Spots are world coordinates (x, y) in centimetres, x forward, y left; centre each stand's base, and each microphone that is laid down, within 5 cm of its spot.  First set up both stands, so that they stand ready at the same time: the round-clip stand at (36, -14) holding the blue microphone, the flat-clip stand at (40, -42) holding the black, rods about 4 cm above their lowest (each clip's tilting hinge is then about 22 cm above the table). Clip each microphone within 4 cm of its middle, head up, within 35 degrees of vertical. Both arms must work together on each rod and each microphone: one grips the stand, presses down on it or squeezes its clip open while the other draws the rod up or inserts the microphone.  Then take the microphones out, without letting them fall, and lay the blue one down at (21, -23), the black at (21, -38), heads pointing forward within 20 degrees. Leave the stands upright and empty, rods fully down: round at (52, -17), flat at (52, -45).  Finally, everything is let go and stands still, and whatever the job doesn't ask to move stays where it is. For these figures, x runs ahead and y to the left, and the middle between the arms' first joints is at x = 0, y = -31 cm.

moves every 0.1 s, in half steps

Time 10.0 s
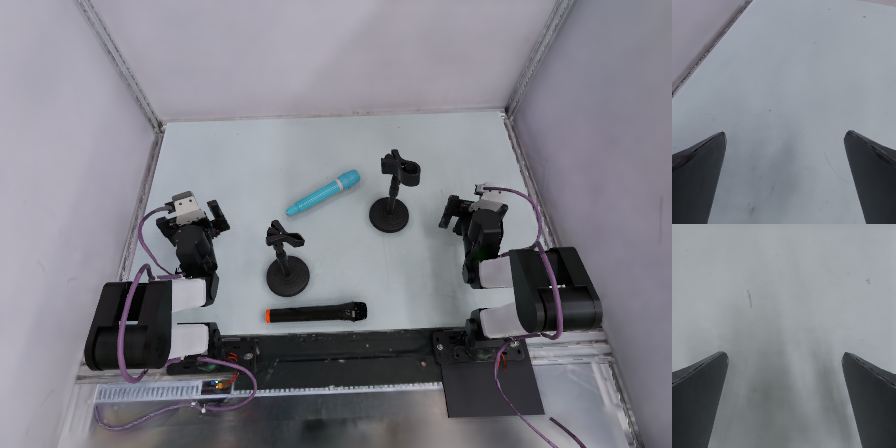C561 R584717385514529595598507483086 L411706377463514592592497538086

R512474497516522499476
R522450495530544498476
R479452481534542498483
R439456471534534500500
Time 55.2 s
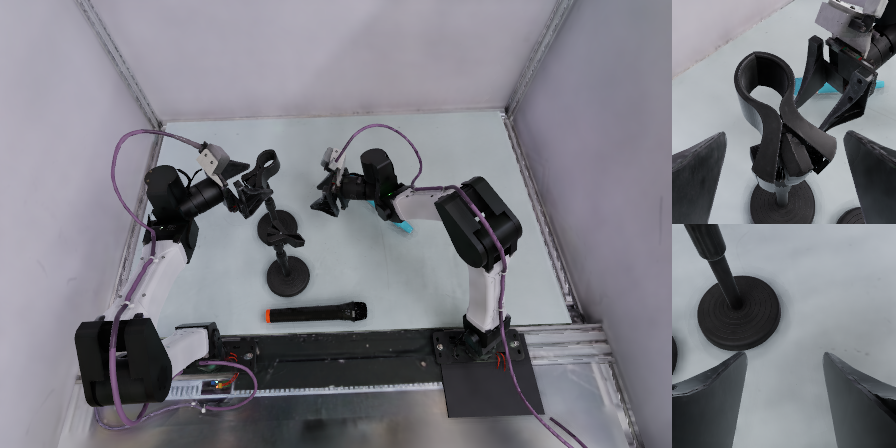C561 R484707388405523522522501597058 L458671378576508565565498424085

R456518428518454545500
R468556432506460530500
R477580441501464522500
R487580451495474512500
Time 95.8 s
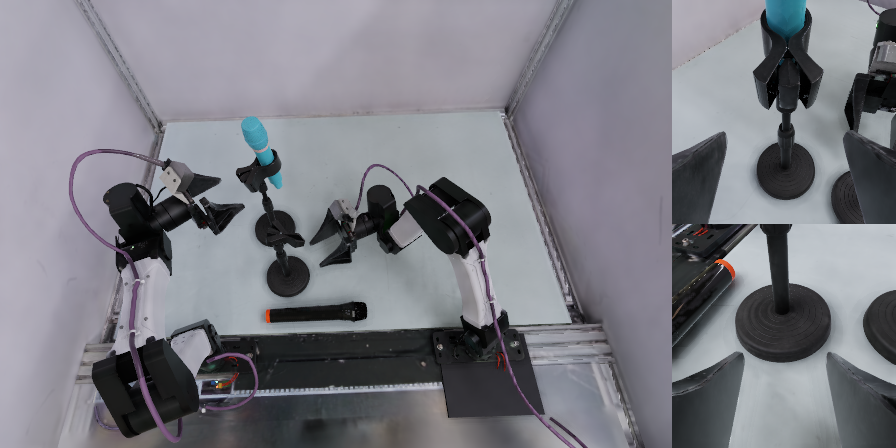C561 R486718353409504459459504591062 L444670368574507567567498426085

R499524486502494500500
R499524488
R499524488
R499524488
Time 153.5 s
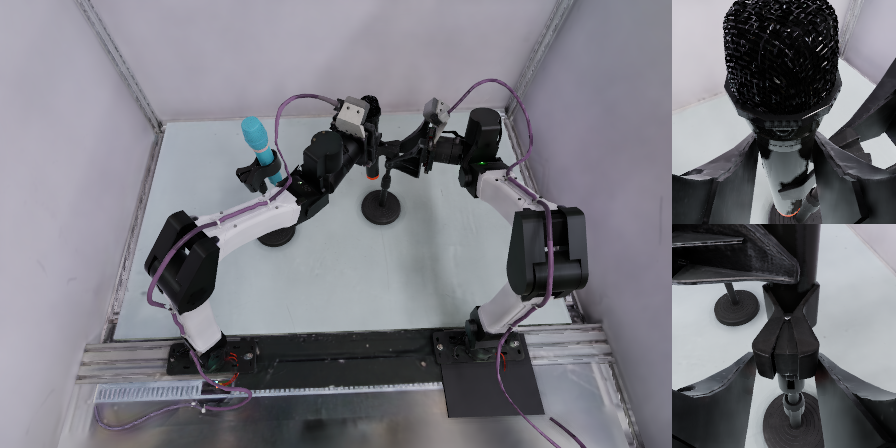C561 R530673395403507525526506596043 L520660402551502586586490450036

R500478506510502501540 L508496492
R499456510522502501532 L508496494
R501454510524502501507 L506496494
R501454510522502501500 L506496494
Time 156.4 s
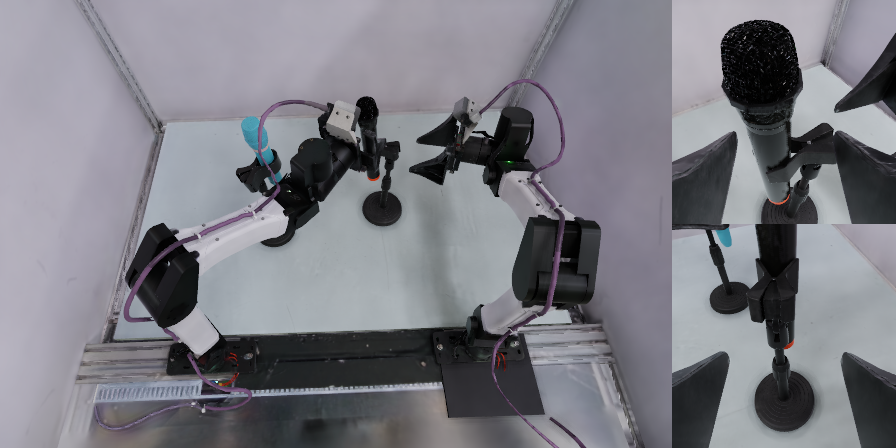C561 R544670393404506528528503596085 L517654392554497584583487446069

R501504486 L468544454493498510500
R501504486 L481546481493496510500
R503506490 L488558497491496512500
R500506494 L492564504491496514500
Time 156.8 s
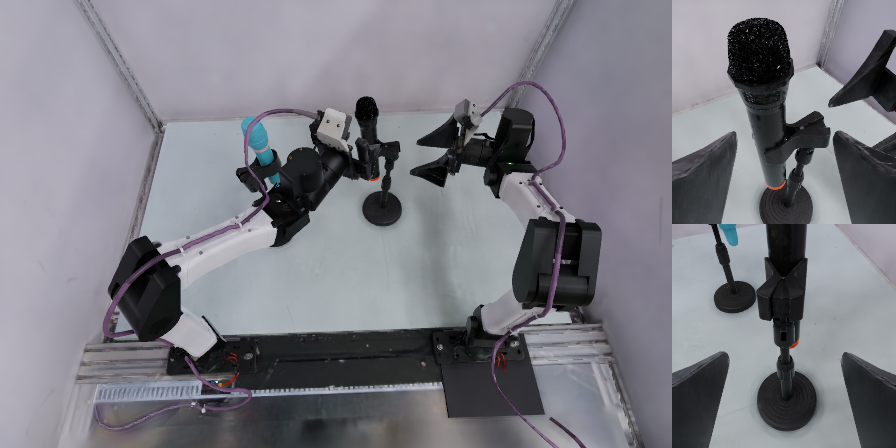C561 R544670391404506526526502596085 L514652388554495584583486446069

R500504498 L494562504491496514500
L494560504491496514500
L494558504491496512500
L496552504491496512500
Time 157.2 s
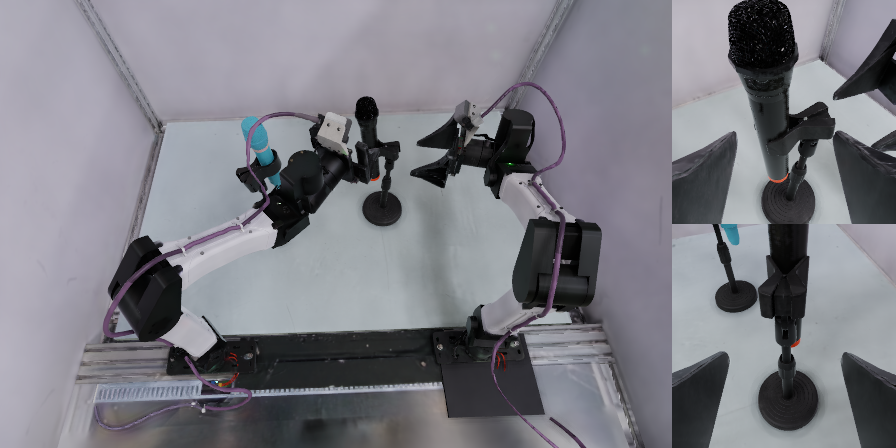C561 R544670391404505526526502597085 L514655388554498584584487447069

L498538506493498510500
L500524504496498506500
L502522504496500506500
L502522504496500506500
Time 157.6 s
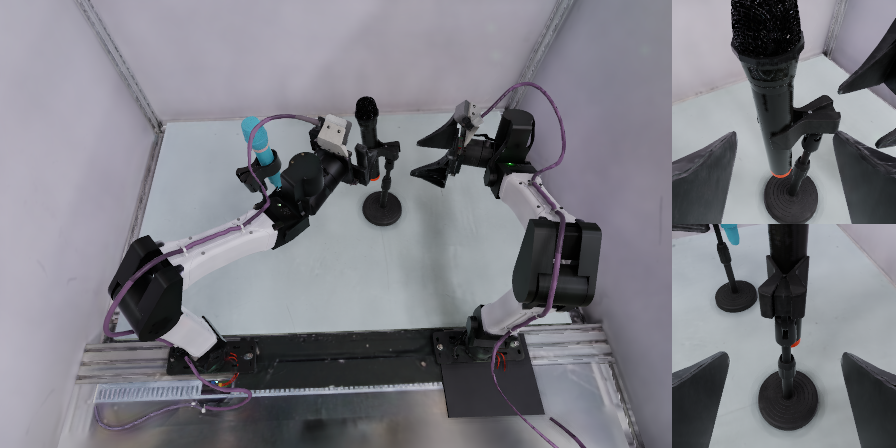C561 R544670391404505526526502597085 L513657388553499585584487448069

L502520504498500506500
L502514502
L500506500
hold
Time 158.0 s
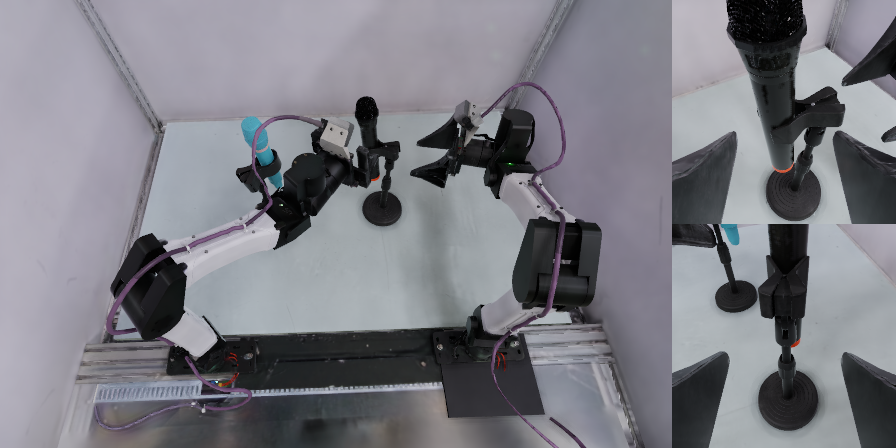C561 R544670391404505526526502597085 L514659388553501585584488448069

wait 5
L500496500
hold
L500496500
L500496500
hold
L502496500
L500496500
L500496500
hold
R495496518502514500500 L507502514502508494500
R488492533504528500500 L514506531506514492500
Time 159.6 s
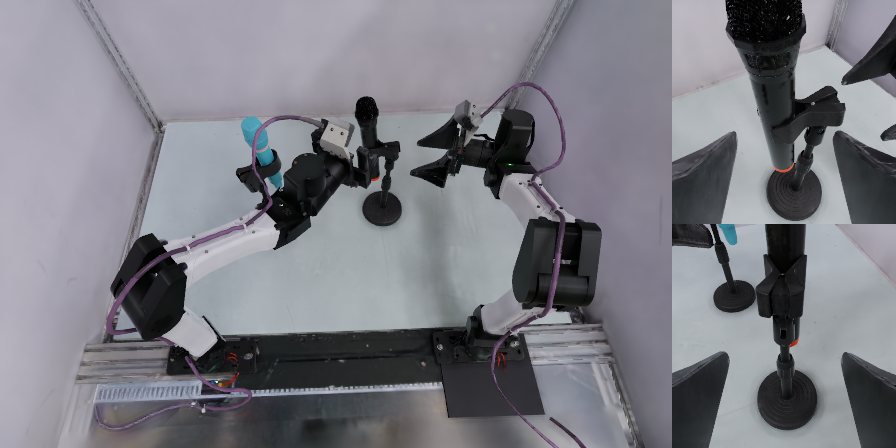C561 R544671392404506528529503596085 L514660388554501584584489447069

R462494530502526500500 L527510557504512492500
R437488519504518500500 L534512580502506494500
R427484514504506500500 L536490574504504492500
R429488514504502500500 L533458558509502488500
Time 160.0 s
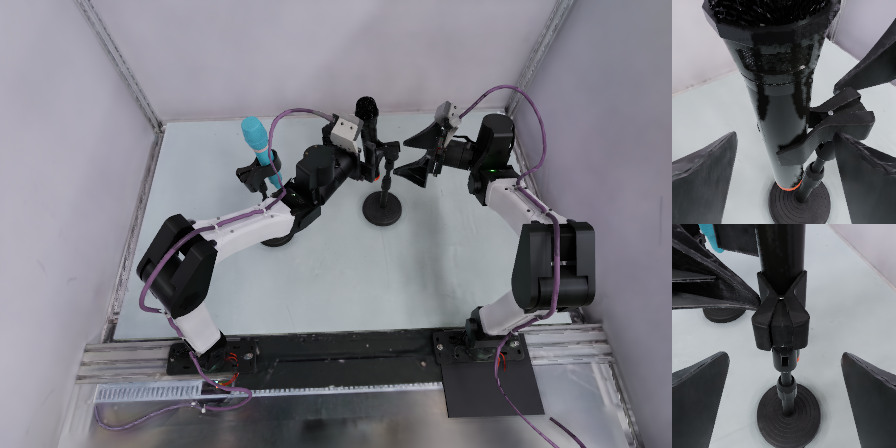C561 R535672393406507533533503594085 L519668398556504583582489444069

R449490517504502502500 L518446533511502487500
R463490520504502502500 L507448522511500489500
R481490521 L501458516509500488500
R491492522 L499464516507500490500
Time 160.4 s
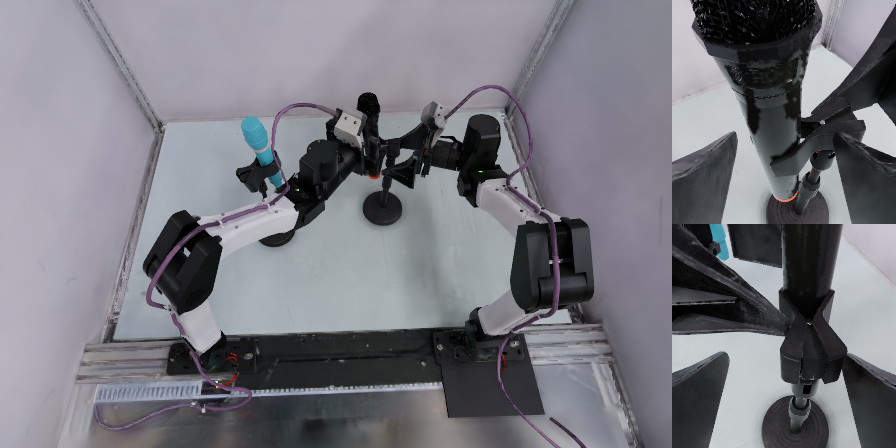C561 R529672393406507533533503594085 L521665399557502582582489444069

R495490520 L499464516507500490460
R495490518 L499464518507500490460
R495490518 L497468516506498492460
R495490514 L497478512504498494460
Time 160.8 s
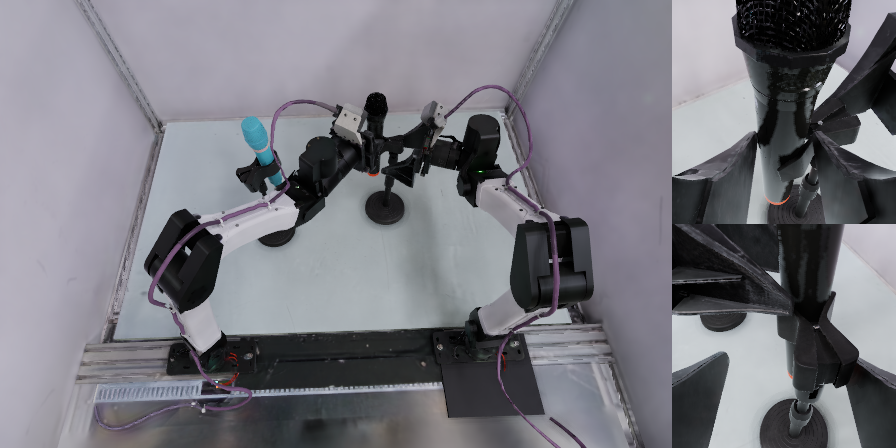C561 R530672394406507534535503594085 L522664400558500581581488442040

R493488510502498502460 L494478508504496494461
R494488508504496500460 L494482504504498496465
R496486504504496500460 L498482502504498496465
R498490496504496500460 L500482498504500496465
